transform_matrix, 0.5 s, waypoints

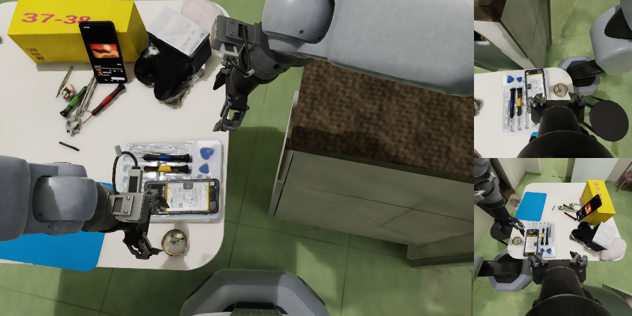R 468 83 179, -2 47 -88, 100 3 0, 90. L 248 190 66, -2 -28 -96, -100 7 0, 87. Camera 149 3 850, 31 5 -95, 3 -100 -4
right matrix: -0.028 0.999 -0.016 0.468 0.884 0.032 0.467 0.083 0.467 -0.001 -0.884 0.179; gripper: 0.090
left matrix: -0.063 -0.998 -0.022 0.248 -0.957 0.067 -0.281 0.190 0.281 0.003 -0.960 0.066; gripper: 0.087

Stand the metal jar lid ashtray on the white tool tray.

right matrix: -0.027 1.000 -0.016 0.467 0.884 0.032 0.467 0.083 0.467 -0.002 -0.884 0.179
left matrix: -0.082 -0.996 -0.034 0.223 -0.925 0.088 -0.369 0.199 0.371 0.001 -0.929 0.065; gripper: 0.088
